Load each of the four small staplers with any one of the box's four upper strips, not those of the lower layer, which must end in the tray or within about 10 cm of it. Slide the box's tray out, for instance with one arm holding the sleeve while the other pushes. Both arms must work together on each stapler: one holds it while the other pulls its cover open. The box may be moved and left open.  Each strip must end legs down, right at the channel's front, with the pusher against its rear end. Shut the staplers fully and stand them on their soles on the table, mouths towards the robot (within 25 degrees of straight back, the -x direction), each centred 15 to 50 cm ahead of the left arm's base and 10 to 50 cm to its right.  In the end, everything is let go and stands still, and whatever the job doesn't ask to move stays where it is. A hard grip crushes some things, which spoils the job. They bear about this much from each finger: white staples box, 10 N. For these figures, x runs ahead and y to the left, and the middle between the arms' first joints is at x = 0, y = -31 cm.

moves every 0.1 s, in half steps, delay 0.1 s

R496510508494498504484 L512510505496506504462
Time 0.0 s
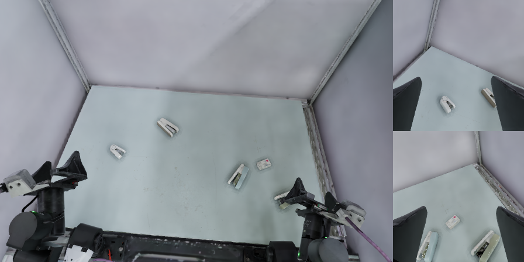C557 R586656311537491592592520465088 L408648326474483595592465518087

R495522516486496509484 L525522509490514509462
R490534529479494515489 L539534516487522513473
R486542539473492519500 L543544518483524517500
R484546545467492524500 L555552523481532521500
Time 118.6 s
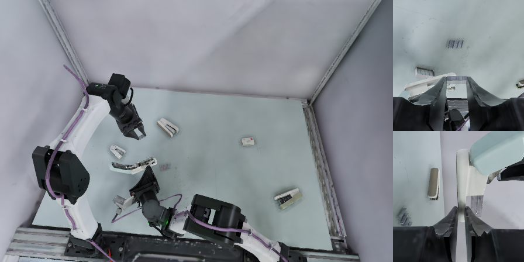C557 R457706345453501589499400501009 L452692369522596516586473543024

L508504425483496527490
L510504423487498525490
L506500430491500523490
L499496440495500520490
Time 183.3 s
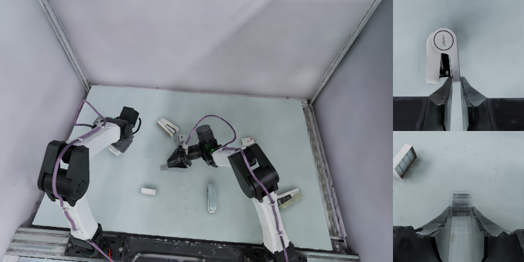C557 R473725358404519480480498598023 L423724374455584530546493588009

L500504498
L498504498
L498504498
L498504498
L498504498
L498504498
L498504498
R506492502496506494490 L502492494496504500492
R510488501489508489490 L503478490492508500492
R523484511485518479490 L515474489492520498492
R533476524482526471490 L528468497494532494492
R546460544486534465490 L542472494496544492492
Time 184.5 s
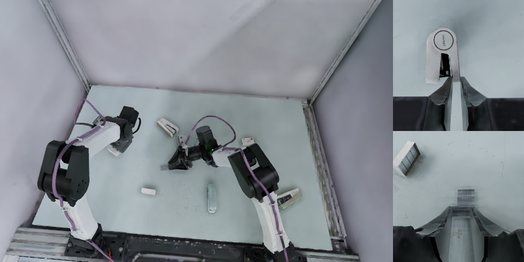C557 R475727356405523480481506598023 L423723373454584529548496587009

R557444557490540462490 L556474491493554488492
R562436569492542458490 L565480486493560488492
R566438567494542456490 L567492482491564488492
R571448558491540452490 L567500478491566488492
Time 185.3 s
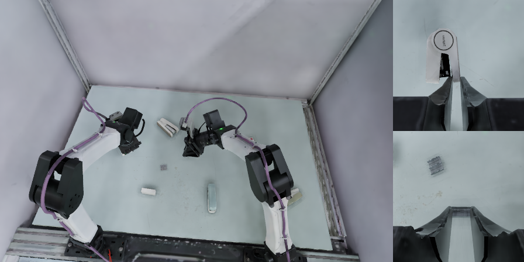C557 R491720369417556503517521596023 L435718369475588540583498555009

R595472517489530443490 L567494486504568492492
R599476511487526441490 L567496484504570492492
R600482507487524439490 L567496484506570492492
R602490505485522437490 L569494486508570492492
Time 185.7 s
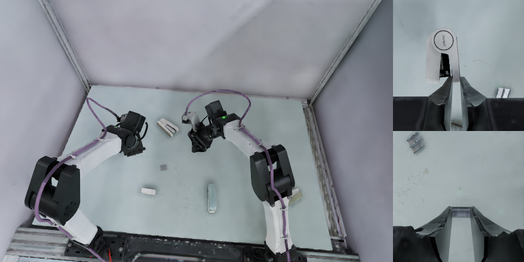C557 R501717372433574508534521592023 L442718366488589545595498530008

R606508498482520435490 L569494486510568491492
R610522490478518431490 L569492486510568491492
R613524486478514431490 L569492486512568491492
R615520486480512431490 L567492486514568491492
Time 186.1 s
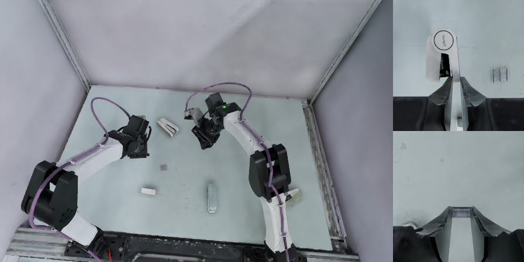C557 R512716374454589507546516587023 L449717364501588548600498502008

R615516486484508431490 L567492484516568491492
R611520482486506433490 L567490484516568491492
R605524482488504435490 L567490484518566491492
R599532475489500439490 L567488484518564491492
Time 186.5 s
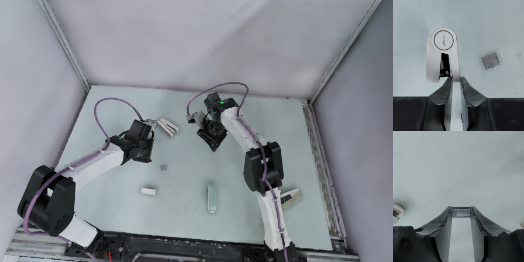C557 R524721373480598501552510585023 L455717361513586549597499476008

R595538473489498441490 L567490482518564491492
R583534472489496449490 L569488484520566491492
R574536468488496455490 L571488484522566491492
R561532473490496464490 L571488484524568491492
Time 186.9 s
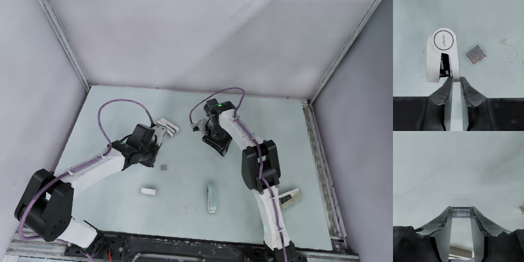C557 R534727371500600497554502584023 L462717358525584548588501452008

R549526477492496470490 L571486484525568489492
R537518486495496478490 L573482484527570489492
R528516493497496484490 L573480484529570488492
R524516493497498486490 L575480484531570486492
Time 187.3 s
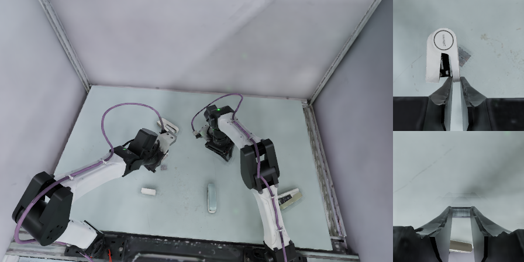C557 R538731368509599492553502585023 L468717355537581546572507431008

R524516491497498486490 L575480482531568486492
R522510493497498486490 L575480480531568486492
R522506493497498486490 L575478480533568486492
R522500495499498486490 L575476480535568484492
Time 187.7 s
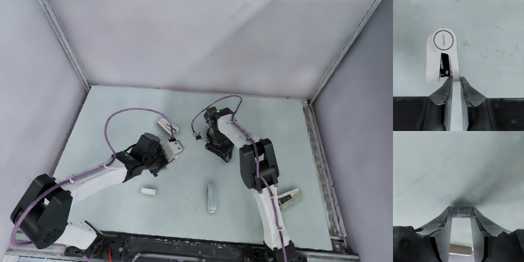C557 R538734368509599492553502585023 L475716352549576543552515416008

R522500495499498488490 L575476478535566484492
R522498495499498488490 L575474476537566484492
R522498493497498488490 L577472476537566482492
R518498493497498488490 L577472474539566482492
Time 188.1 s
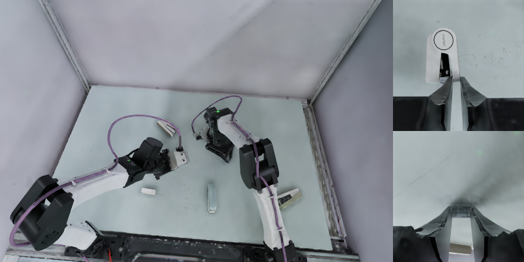C557 R539734368511599492553501585023 L481716350559571539530525408008

R514498495498498492490 L575470474541566482492
R510498495 L575470472541566480492
R506498494 L575470472541566480492
R504498494 L574472470543564480492
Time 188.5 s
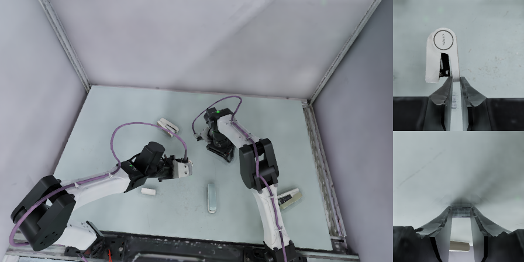C557 R541734368514599493552499585023 L488715347569564533508539408008

R502498496 L574474468543564480492
L572480464543564480492
L570484464541564482492
L568486462543562480492
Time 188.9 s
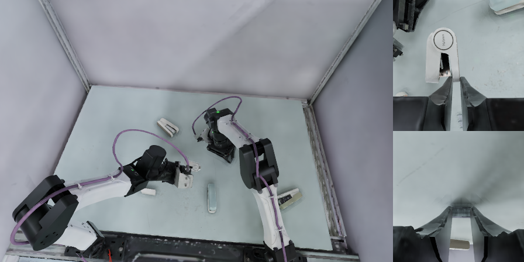C557 R541734367515599492552499585023 L495712345578556527490555417008

L570486458543562480492
L568484456545562478492
L568482456545560478492
L566480456547560475492
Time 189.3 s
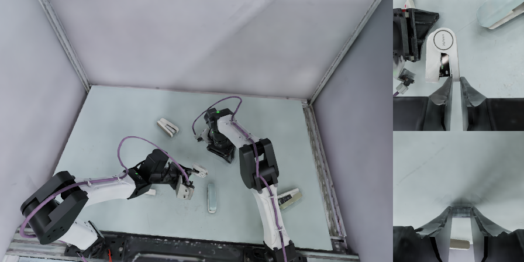C557 R541734367515598491552499585023 L502713342585549519475569432008

L564480455547558475492
L562480453549558475492
L559478451549558473492
L546476455537548476492
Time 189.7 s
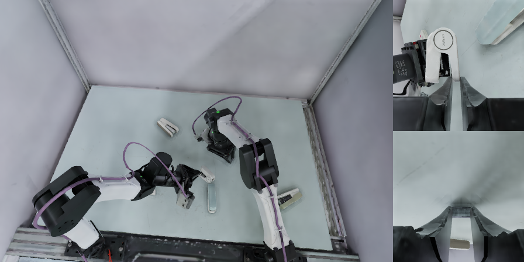C557 R541734367515598491552499585023 L509712339590542510467582452008

L542480456533544478492
L536482456531540480492
L536488456529540480492
L530492458521536483492
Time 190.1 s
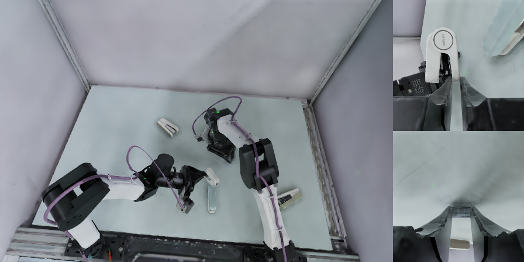C557 R541734367515598491552499585023 L513711337593536504467589469008

L526490461517532485492
L526490461517532485492
L528490460517532483492
L530494460517532485492
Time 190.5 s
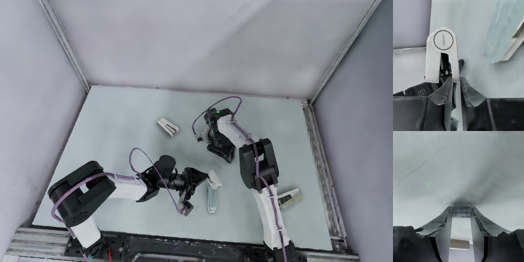C557 R541734367515598491552499585023 L515712335594534500466592479008

L526490465513528485492
L522482469511526485492
L521478473509522485492
L519478475507520486492
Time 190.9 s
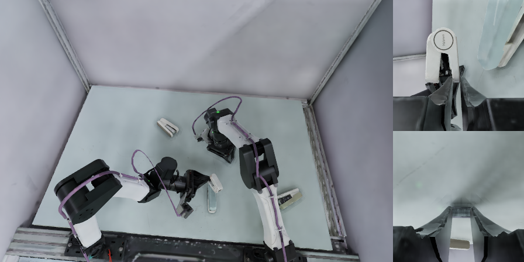C557 R541734367515598491552499585023 L517714334594534496466593484008

L517480475505520486492
L517482475505520488492
L515484475503518490492
L511486479502514492492
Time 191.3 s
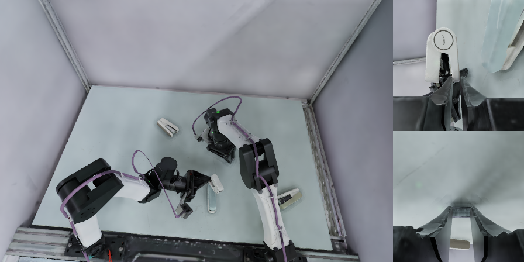C557 R541734367515598491552499585023 L518713333595531494468594487008

L507486486502510494492
L504492494500506496492
hold
hold
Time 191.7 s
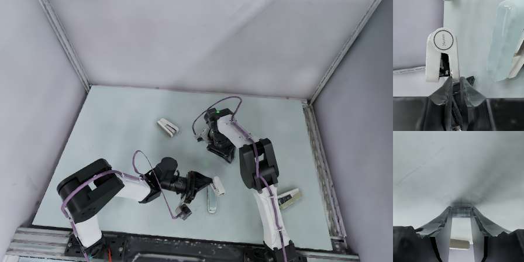C557 R541734367515598491552499585023 L519711330595528488471595490008

L498506504
L496506504
L498506504
L498504504
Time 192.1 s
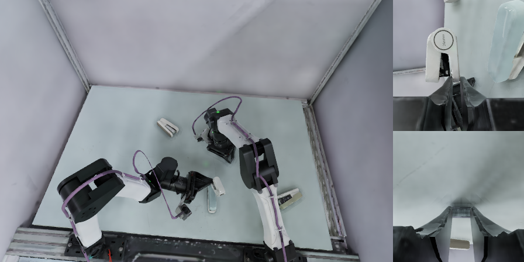C557 R541734367515599492552499585023 L519711330595528488471595490008

L498504502
L498504502
hold
L498504502
L510502495512506495492
L520500491522514491492
L521498489523516489492
L525486485527520485492
L525476481529522482492
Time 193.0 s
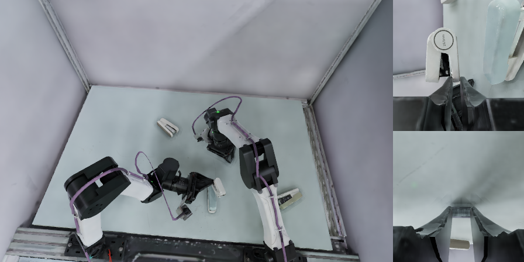C557 R541734367515599492552499585023 L521713330595528487471596496008

L527472481529522480492
L525476479527522483492
L523482479523520485492
L521486479521518487492
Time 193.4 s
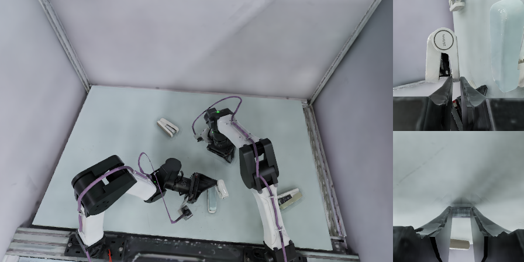C557 R541734367515599492552499585023 L524712329595524482477597509008

L517488483517516489492
L511490485512512491492
L507488488508510494492
L505488488506508494492
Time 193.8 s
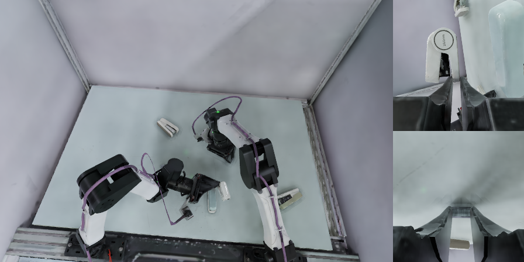C557 R541734367515599492552499585023 L526712328595522479481597516008

L503490490504506494492
L503492490504506496492
L503494490
L502496492
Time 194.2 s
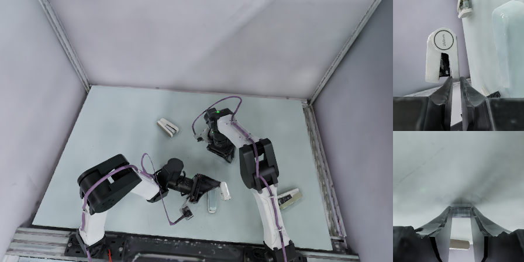C557 R541734367515599492552499585023 L526711327595521477483597518008

L502498496
hold
hold
hold
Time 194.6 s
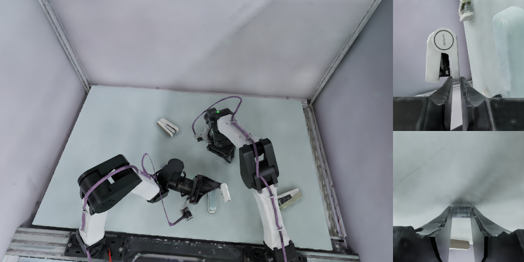C557 R541734367515599492552499585023 L526711326595520476484597519008

R498502500
R498504500
R498504500
R500506500
R500506498
R502506498
R502506498
R502506496
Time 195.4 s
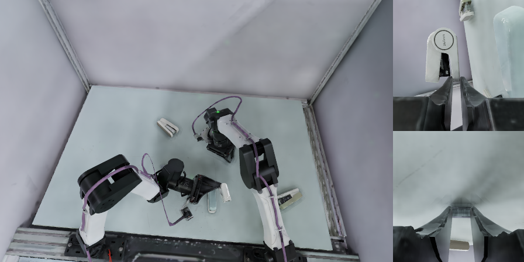C557 R541734368515599493552499585023 L526711326595520476484597519008

R502504496
R502506496
R502504496
R502504496
R502504496
R502504496
R502504496
R502504496
R502504496
R502504496498500498527
R502504496498500498527
R502504496498500498526
R500502496
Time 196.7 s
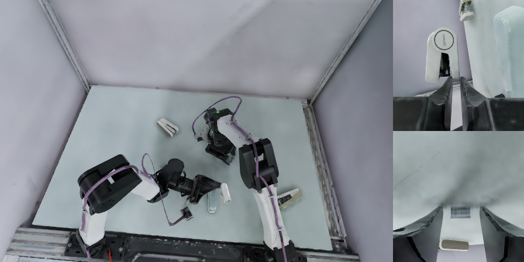C557 R541734368515599493552498586048 L526711326595520476484597519008

R500502496
R500502496
R500502496
R500494494
R501484490494502498500
R501472490494500498500
R502460492
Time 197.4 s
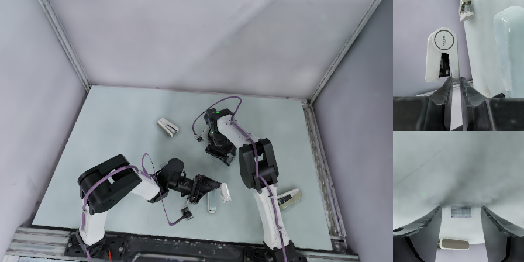C557 R542734367516598491552500586050 L526711326595520476484597519008

R498446500
R496434504
R493428510508504504493
R489424515510508505493
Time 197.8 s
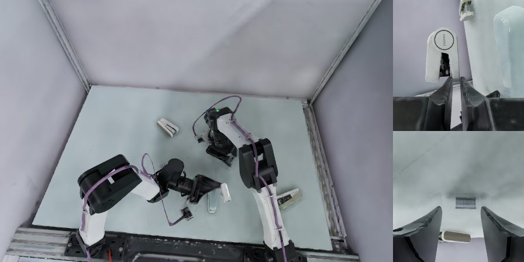C557 R542731365518598487552502586049 L526711326595520476484597519008

R480416505519518509494
R474414495525528513500
R470408466527538515500
R465394450533544516500
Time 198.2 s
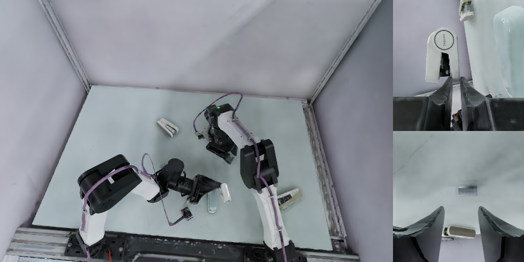C557 R541727364516598487558501582043 L526711326595520476484597519008

R459374436535546520500
R458364430535548522500
R458362428533548524500
R462364426531546524500
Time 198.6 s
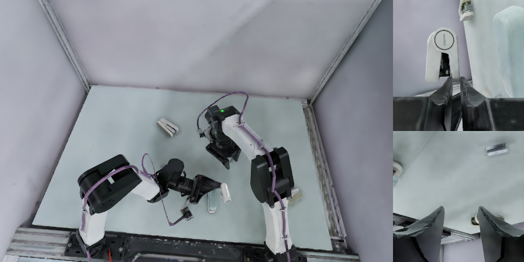C557 R538712352509599495572497569043 L526711326595520476484597519008

R462376422529546526500
R462386418528546529500
R466420424524540529500
R471448439519534525500
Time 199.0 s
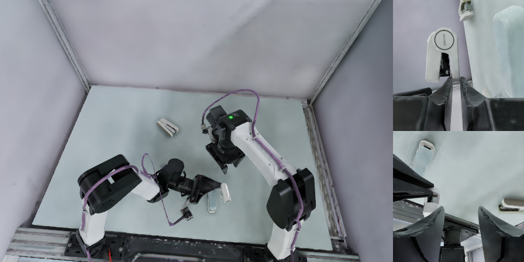C557 R533697339500600506584497553043 L526711326595520476484597519008

R474472457517528523500
R473482477517524521500
R476480493517516517500
R478480503517512515500
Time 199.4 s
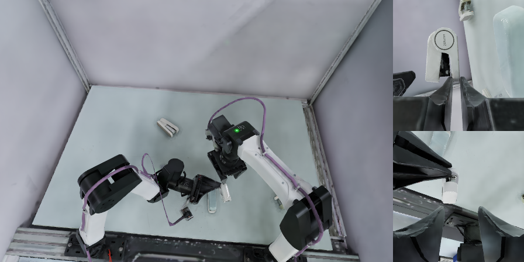C557 R532696329495600507590501543043 L526711326595520476484597519008

R480482507517508515500
R484488503515506513500
R486488501515504511500
R484486503517502511500
